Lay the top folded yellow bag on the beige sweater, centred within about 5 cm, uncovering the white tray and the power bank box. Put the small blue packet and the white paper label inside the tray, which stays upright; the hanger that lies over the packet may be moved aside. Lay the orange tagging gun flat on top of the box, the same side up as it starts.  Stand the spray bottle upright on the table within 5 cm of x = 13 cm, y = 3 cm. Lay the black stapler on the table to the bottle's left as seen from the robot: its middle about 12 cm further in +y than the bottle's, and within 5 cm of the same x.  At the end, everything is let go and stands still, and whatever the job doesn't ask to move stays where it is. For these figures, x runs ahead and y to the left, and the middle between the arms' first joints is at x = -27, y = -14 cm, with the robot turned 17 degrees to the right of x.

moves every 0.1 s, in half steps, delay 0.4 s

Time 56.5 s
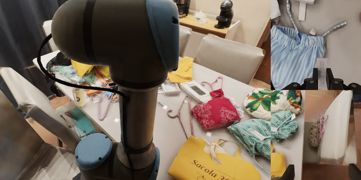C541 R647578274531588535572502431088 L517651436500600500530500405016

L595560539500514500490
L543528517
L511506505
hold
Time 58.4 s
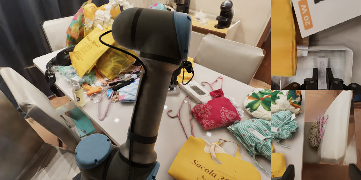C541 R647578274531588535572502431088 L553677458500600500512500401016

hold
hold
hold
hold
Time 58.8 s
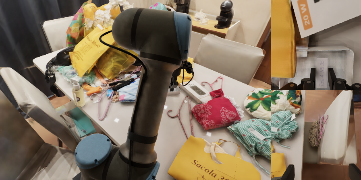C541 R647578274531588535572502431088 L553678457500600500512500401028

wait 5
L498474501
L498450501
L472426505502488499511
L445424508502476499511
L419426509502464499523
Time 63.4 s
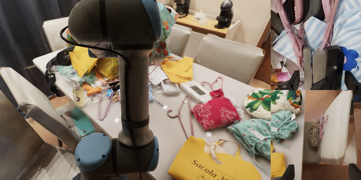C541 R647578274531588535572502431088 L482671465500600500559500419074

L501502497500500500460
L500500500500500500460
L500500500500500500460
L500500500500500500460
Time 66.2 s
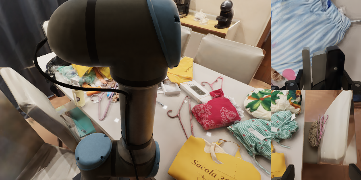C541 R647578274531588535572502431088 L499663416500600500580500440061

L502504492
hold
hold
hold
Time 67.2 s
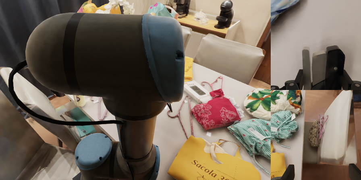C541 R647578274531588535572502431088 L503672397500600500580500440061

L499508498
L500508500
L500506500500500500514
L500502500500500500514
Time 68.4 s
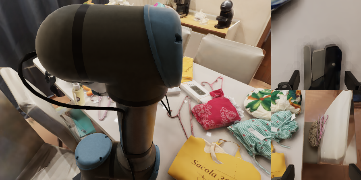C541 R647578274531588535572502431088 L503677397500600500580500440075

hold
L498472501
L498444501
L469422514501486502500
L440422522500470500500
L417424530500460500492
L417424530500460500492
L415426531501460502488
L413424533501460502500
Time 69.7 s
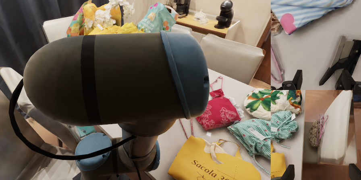C541 R647578274531588535572502431088 L483652404500600500595500469063

L414426530500460500493
L413426533500460500500
L446454520500474500500
L477482509500488500500
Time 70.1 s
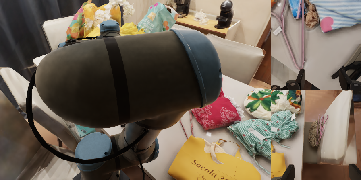C541 R647578274531588535572502431088 L467639409500600500600500494055

hold
hold
hold
L495500503500496500500
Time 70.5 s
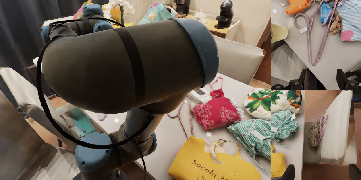C541 R647578274531588535572502431088 L456629413500600499599500512051

L481500511500484500500
L460498523500464500500
L436498534502446499500
L419500541502434499500
L406502540500426500500
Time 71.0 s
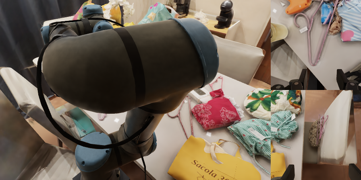C541 R647578274531588535572502431088 L455630414500600499599500515051

L398504538500422500500
L396506535500422500500
L399508530500428500500
L411508522498436501500
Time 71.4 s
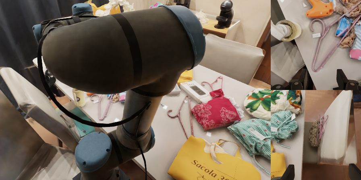C541 R647578274531588535572502431088 L442630420501600500586499552051

L430506514500450500500
L455504509500468500500
L479502505500486500500
L492500503
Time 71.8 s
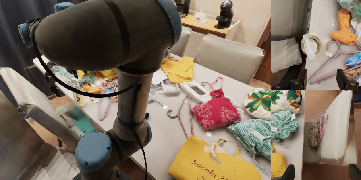C541 R647578274531588535572502431088 L424631426500600500553500585051

hold
hold
hold
hold
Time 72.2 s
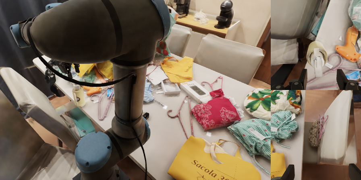C541 R647578274531588535572502431088 L418632427500600500541500591051

L502510496
L503522491500496500500
L505532489500494500500
L505530489500492500500
L504530492
L503532493
L501532497
L502534499
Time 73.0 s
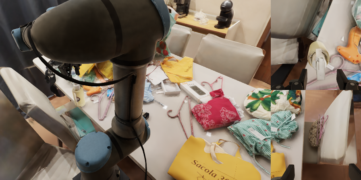C541 R647578274531588535572502431088 L419636426500600500538500593051

L502534499
L502534499
L502534499
L502534499
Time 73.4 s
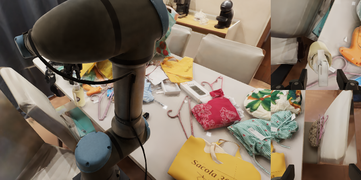C541 R647578274531588535572502431088 L419642425500600500537500593051

L502524499
L502516499
L500508500
L502510499
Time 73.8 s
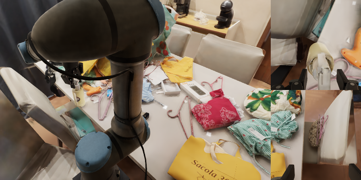C541 R647578274531588535572502431088 L419648425500600500537500593051

L502506499500500500460
L502504499500500500460
L500502500500500500460
L502502499500500500466
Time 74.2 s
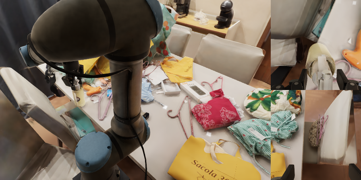C541 R647578274531588535572502431088 L419650425500600500537500593051

L502502499500500500470
L502502499500500500470
L502502499500500500470
hold
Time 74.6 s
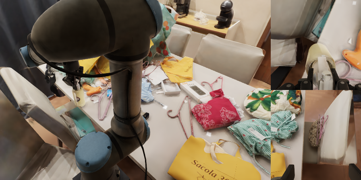C541 R647578274531588535572502431088 L419650425500600500537500593030

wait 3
L503474498
L505448497
L527426489500514500490
L551430479500528500490
L570432471500538500490
L572434470501538502490
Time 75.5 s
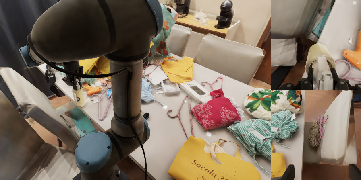C541 R647578274531588535572502431088 L420644424500600500537500593030

L573436469501540502490
L575436468502540499490
L547460480500526500490
L520480494500510500490
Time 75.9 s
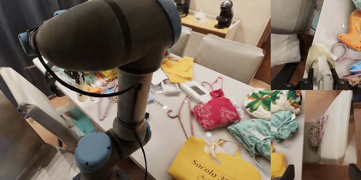C541 R647578274531588535572502431088 L432632419500600499557500582030

hold
hold
hold
hold
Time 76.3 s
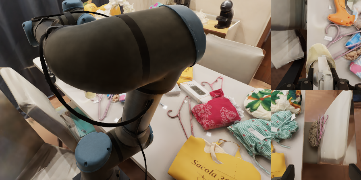C541 R647578274531588535572502431088 L439626416500600499568500573030

L510502500502504499490
L537506504502514499490
L577512506500528500490
L616518503500540500490
L648524493500552500490
L671528480500562500490
L685530463500568500490
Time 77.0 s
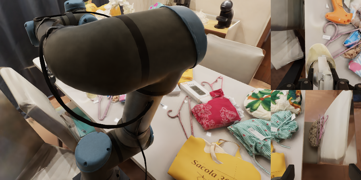C541 R647578274531588535572502431088 L445627417500600500573500568030

L688532442500572500490
L686534421500574500490
L676534406500574500490
L658534394500572500490
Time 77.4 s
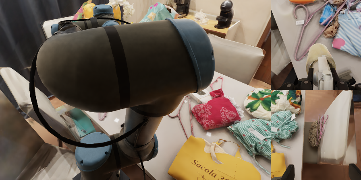C541 R647578274531588535572502431088 L479632413500600500595500532030

L633530390500566500490
L610528391500560500490
L583522405500550500490
L559518423500538500490
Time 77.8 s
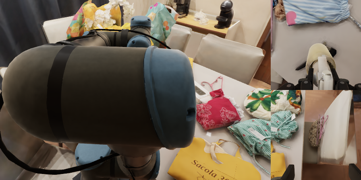C541 R647578274531588535572502431088 L511638396500600499599500486030

L533512453500522500490
L514506478500510500490
L502502496
hold
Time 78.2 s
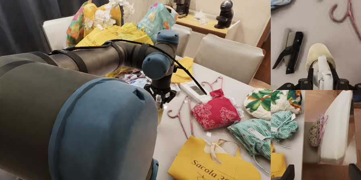C541 R647578274531588535572502431088 L525642379500600499590500457030

hold
hold
L499512498
L499524498
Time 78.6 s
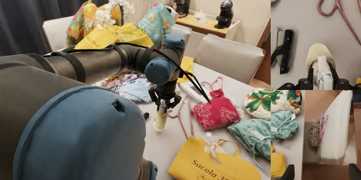C541 R647578274531588535572502431088 L526642378500600499589500455030

L500532500
L500532500
L500524500
L499514498
L500508500
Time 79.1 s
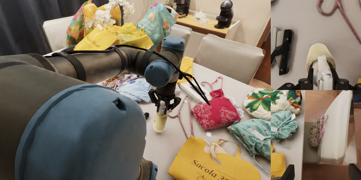C541 R647578274531588535572502431088 L526646378500600499589500455030

L500508500
L500506500500500500523
L500502500500500500523
L500502500500500500523
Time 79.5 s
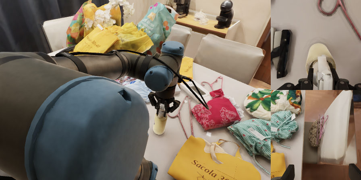C541 R647578274531588535572502431088 L526649378500600499589500455030

L500500500500500500516
hold
hold
hold
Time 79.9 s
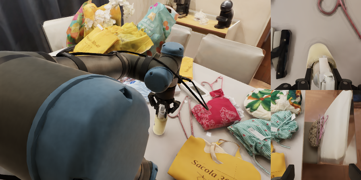C541 R647578274531588535572502431088 L526649378500600499589500455050

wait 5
L500478500
L500456500
L499424503
L499412503
L478412517503488501495
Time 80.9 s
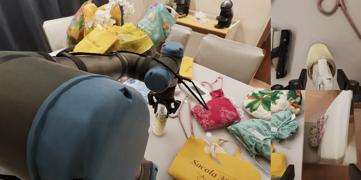C541 R647578274531588535572502431088 L526649377500600499589500455052

L459424533503476501495
L440434546500466500490
L439436549500466500494
L460460530500478500495
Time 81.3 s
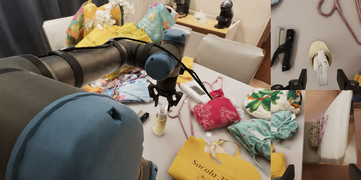C541 R647578274531588535572502431088 L526634378500600499590500455052

L485484513502492499500
hold
hold
hold
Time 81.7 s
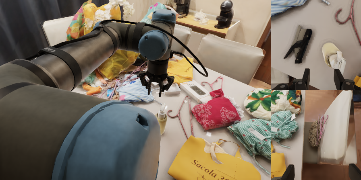C541 R647578274531588535572502431088 L515623386500600500597500474042

hold
L494502516500494500500
L475510563500476500500
L444526628500452500500
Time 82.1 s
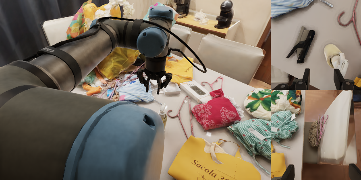C541 R647578274531588535572502431088 L515623386500600500597500474042

L404546686500430500500
L355568720500414500500
L302590727500402500500
L358564643500434500500
L331576625500434500500
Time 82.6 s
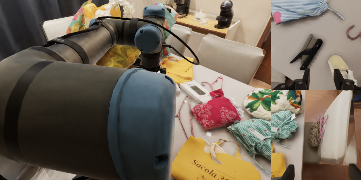C541 R647578274531588535572502431088 L506628405500600500600500499042

L293596619500426500500
L314586600500436500500
L323586567500442500500
L318588549500442500500
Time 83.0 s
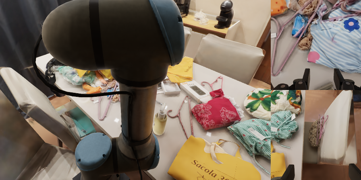C541 R647578274531588535572502431088 L479640436500600500589500545042

L285610547499432498500
L365570519500460500500
L441532506500482500500
L485508503
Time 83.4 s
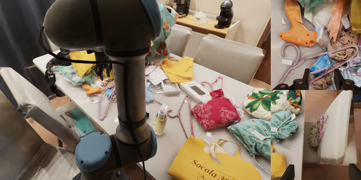C541 R647578274531588535572502431088 L435661454500600500556500583042

hold
hold
hold
hold
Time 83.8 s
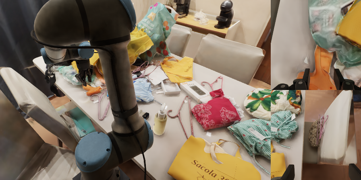C541 R647578274531588535572502431088 L423668456500600500545500589042

L500502500
L500504500
L500506500500502500500
L500506500
L502506499
L502506499
L502508499500502500500
L502508499
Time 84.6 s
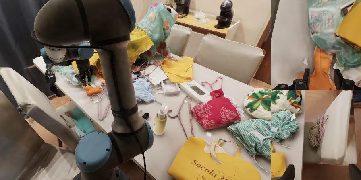C541 R647578274531588535572502431088 L423668456500600500546500589042

L502508499
L502506499
L502508499500502500500
L502508499
